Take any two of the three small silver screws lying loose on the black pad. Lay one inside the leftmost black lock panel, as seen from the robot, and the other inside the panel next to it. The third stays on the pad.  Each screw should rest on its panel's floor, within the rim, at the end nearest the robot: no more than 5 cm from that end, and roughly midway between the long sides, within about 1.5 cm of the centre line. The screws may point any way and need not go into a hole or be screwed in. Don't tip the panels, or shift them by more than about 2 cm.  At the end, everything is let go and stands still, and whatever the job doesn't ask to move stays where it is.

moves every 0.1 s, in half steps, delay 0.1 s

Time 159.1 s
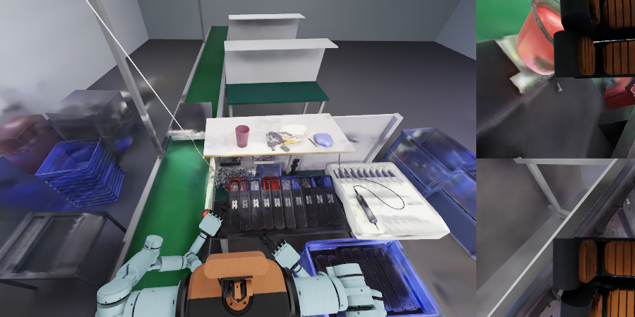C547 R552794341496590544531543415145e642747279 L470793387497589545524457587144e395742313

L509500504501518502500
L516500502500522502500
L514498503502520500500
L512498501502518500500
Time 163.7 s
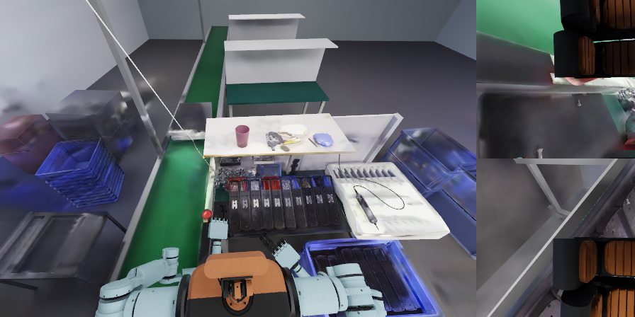C547 R552794341496590544531543415145e642747279 L470790379466588533471458586143e420750300

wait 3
L501502504
L500504508
L498504508
L498502508
L498502508
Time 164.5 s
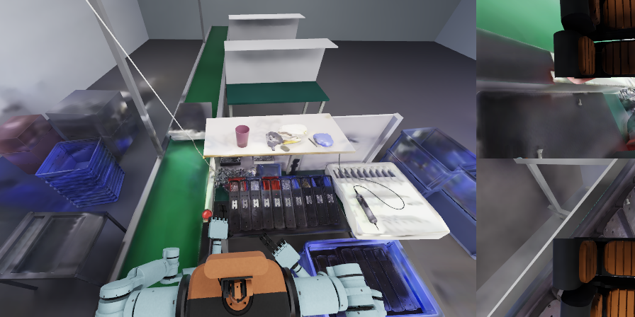C547 R552794341496590544531543415145e642747279 L470791380467589532471458586143e421750300

L499502506
L499502504
L499502504
L499502504
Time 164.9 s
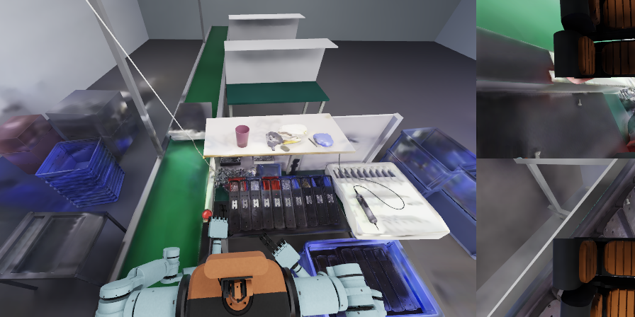C547 R552794341496590544531543415145e642747279 L470792381467589532471458586143e422750301

L499502504
L499502504
L499502504
L499504504
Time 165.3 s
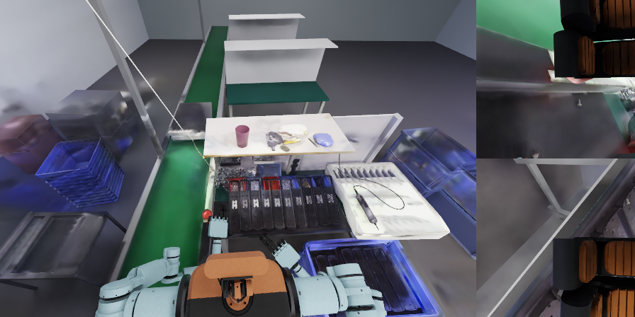C547 R552794341496590544531543415145e642747279 L470792382467589532471458586144e422749301

L499504504
hold
L500502502
L500504502
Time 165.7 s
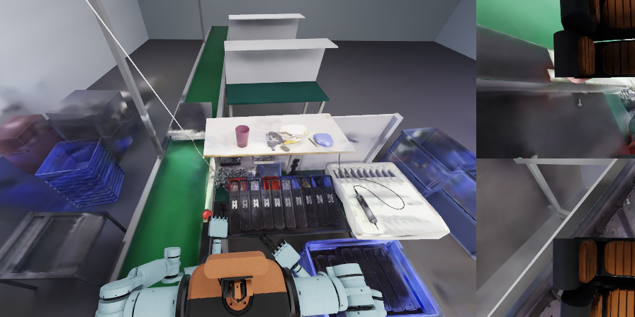C547 R552794341496590544531543415145e642747279 L470793383467589532471458586143e423749301

L500504502
hold
hold
hold
